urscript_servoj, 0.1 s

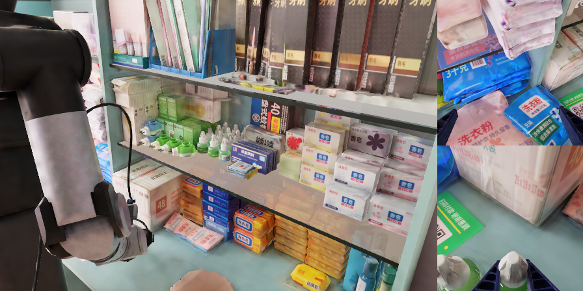R joints -5 -22 50 -68 -3 -9 -82, 276 -9 50, 58 64 -50, 74 -67 0, 26. L joints 52 43 45 -125 108 49 145, 242 414 381, 75 -31 -59, -38 -92 0, 103. Camera -227 -765 749, 71 59 -39, 64 -77 1
servoj([-0.0871, -0.3768, 0.8800, -1.1840, -0.0463, -0.1508, -1.4226]) # right
rq_move(192) # right
servoj([0.9107, 0.7496, 0.7773, -2.1876, 1.8849, 0.8534, 2.5255]) # left
rq_move(0) # left

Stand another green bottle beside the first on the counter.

servoj([-0.1007, -0.3737, 0.8902, -1.1645, -0.0471, -0.1621, -1.4184]) # right
rq_move(157) # right
